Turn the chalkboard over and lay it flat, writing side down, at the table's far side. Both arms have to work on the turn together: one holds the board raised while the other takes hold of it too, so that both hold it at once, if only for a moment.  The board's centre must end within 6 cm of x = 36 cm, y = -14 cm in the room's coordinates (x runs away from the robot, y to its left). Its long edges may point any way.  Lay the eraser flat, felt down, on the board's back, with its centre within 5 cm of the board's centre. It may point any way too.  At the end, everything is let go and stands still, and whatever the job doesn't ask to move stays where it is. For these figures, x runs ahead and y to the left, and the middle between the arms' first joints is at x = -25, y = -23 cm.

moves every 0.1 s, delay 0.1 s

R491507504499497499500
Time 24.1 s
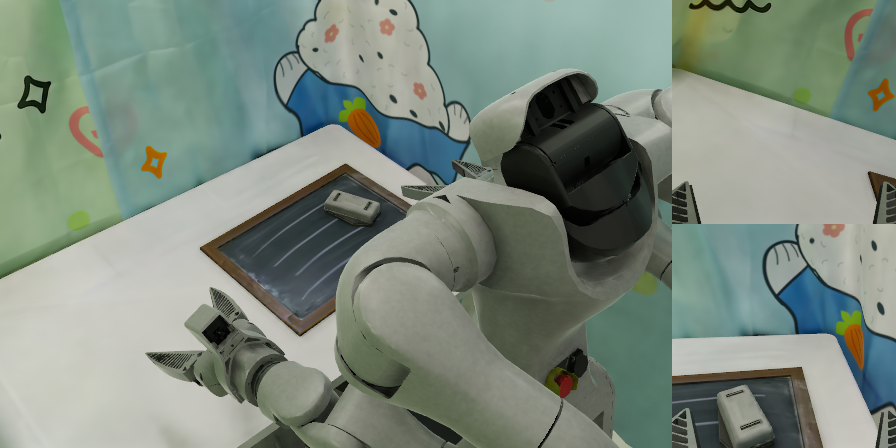C543 R541703505442538572578503562118e626661367 L440705418440540569564472572119e557657305

R481515507499494498500
R474520511499493498500
R471520513499492498500
R478514511499494498500
R478513511499494498500
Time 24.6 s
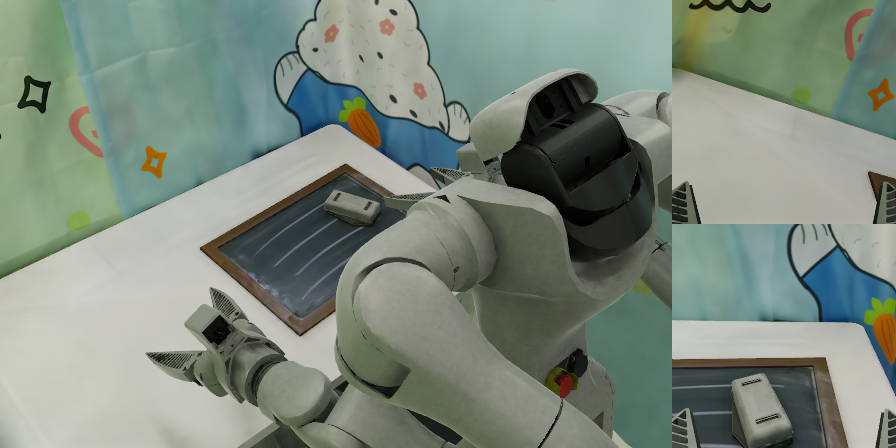C543 R531712508437542565572501569118e625674378 L440705418440540569564472572119e557657305

R477516510499493498500
R479515510500493498500
R488507507500496499500
R490506506500497499500
R489508505499497499500
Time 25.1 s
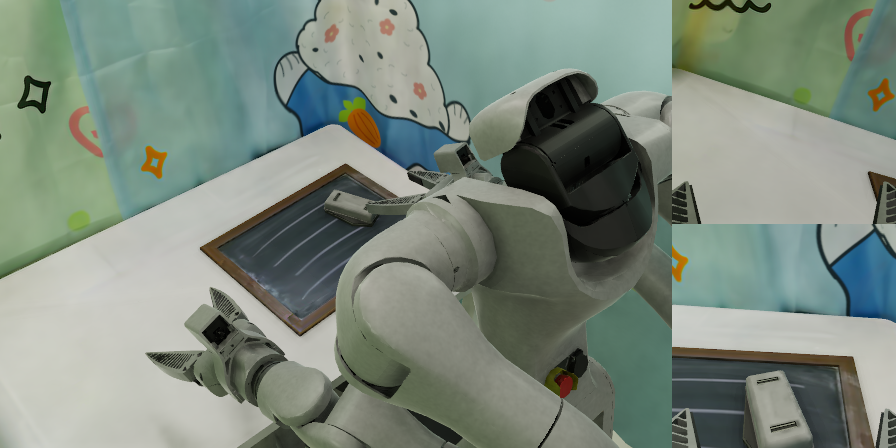C543 R523718512432545558565500576118e623684390 L440705418440540569564472572119e557657305

R489508505499497499500
R490506504
R492505502500498500500
R492505500499497500500
R493503501
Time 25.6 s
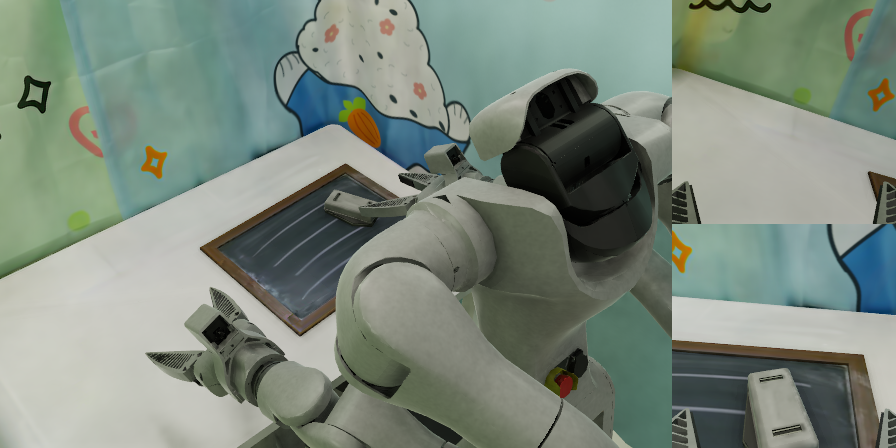C543 R519722514431546556563500578118e622688395 L440705418440540569564472572119e557657305

R494503503500498499500
R496504503
R495503502
R497502500
R498502499
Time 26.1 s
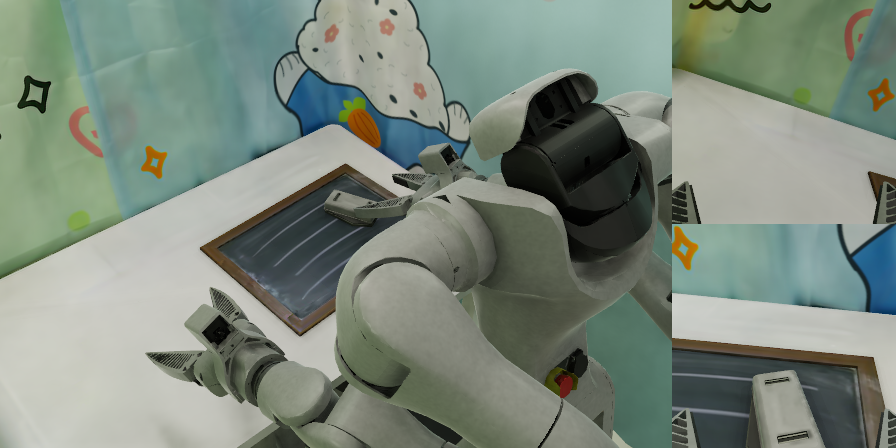C543 R517723515430547554561500579118e621690398 L440705418440540569564472572119e557657305

hold
hold
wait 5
R493506506
R486514511
R482517515
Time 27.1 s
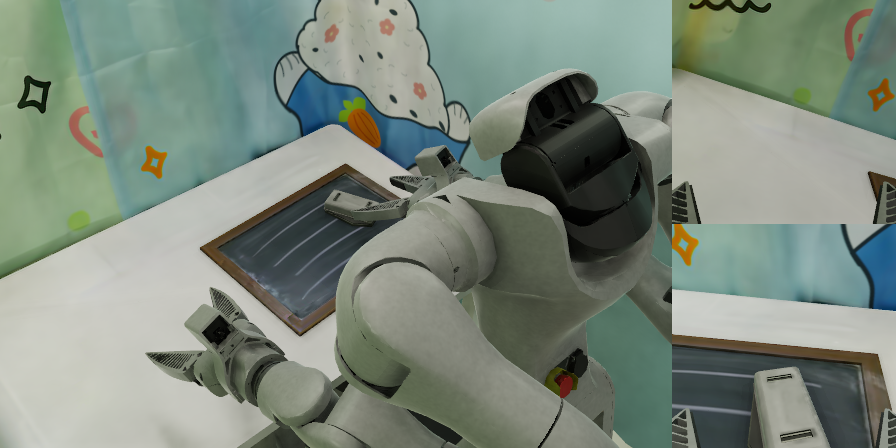C543 R515726516430547553561500580118e620691400 L440705418440540569564472572119e557657305

R482515515
R484512514
R490505509
R492504508
R491505507
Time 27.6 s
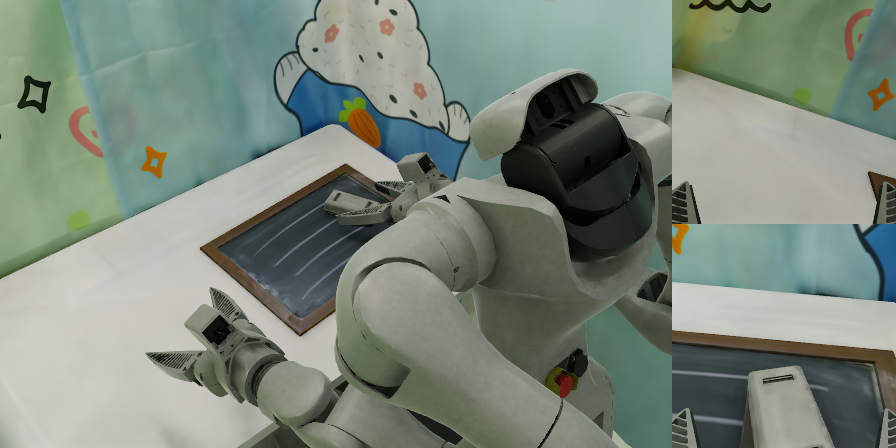C543 R508733521430547553561500579118e615695405 L440705418440540569564472572119e557657305

R491506507
R493503506
R495502505
R495502504
R495502504
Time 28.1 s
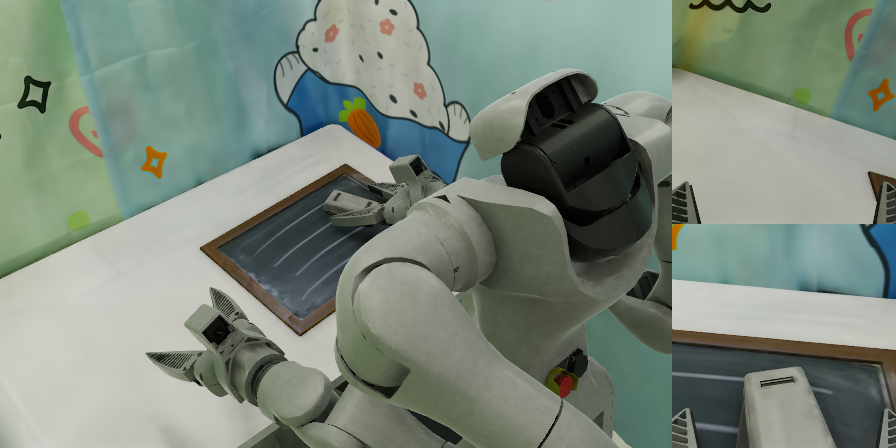C543 R505736523430547554561500579118e612696408 L440705418440540569564472572119e557657305

R495502504
R495502504
R496501503
R498499502500499500460
R499498501500499500460
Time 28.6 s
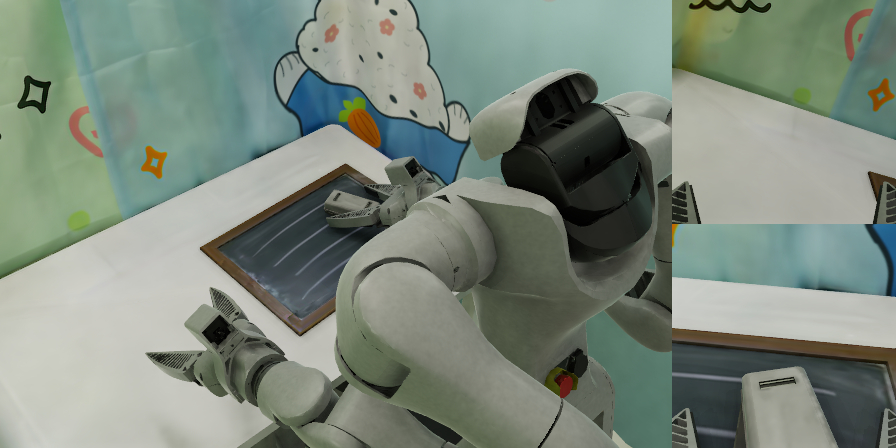C543 R503738525430547553560500580109e611697409 L440705418440540569564472572119e557657305

R500499501500500500460
R501500501500500500461
R501500500499500500466
R501501500499500500471
R502501500499500500472
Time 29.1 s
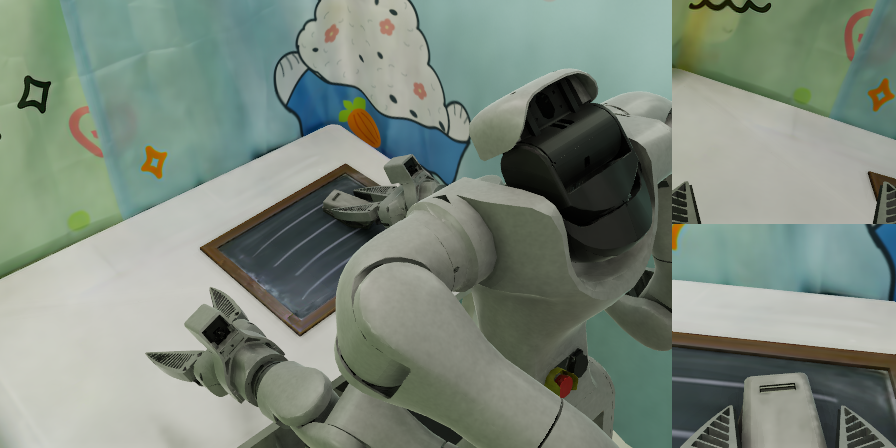C543 R503737525429547553560499580065e611697410 L440705418440540569564472572119e557657305

R502501500500500500472
R502501500
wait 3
R504486497
R507472493
R511471483500503501490
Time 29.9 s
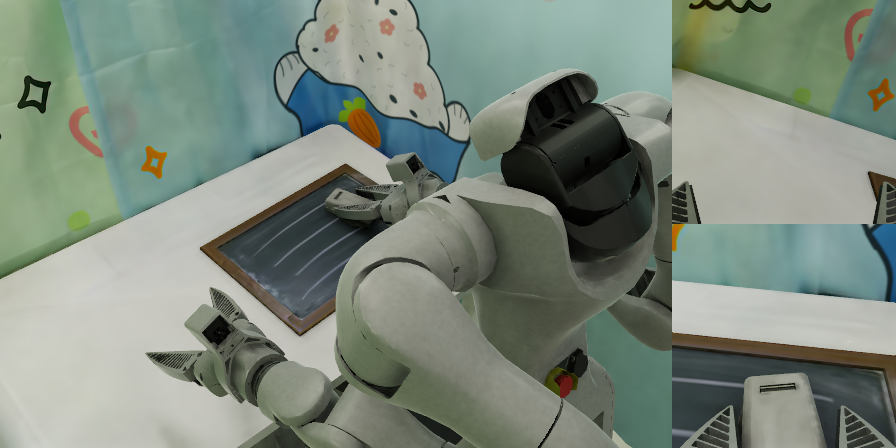C543 R504734524430547553560499580065e612696408 L440705418440540569564472572119e557657305

R516479475499505501490
R517488473499505500490
R518494471499506500490
R520498468500507500490
R519498469500507501490
